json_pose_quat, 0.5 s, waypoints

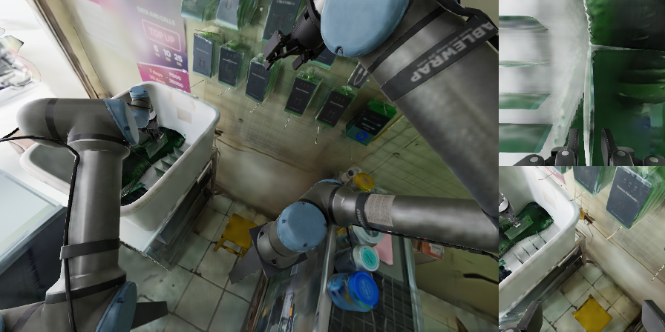R 370 -353 435, 48 3 -88, 2 -100 -2, 88. L 793 43 -204, -1 0 -100, 71 70 -1, 24. Camera -59 -40 663, 49 -36 -80, -37 -91 19
{"right": {"position": [0.370, -0.353, 0.435], "rotation": [0.011, -0.969, -0.010, -0.247], "gripper": 0.088}, "left": {"position": [0.793, 0.043, -0.204], "rotation": [0.005, -0.387, -0.922, 0.001], "gripper": 0.024}}

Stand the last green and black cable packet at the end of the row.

{"left": {"position": [0.793, 0.043, -0.219], "rotation": [0.005, -0.388, -0.922, 0.001]}}
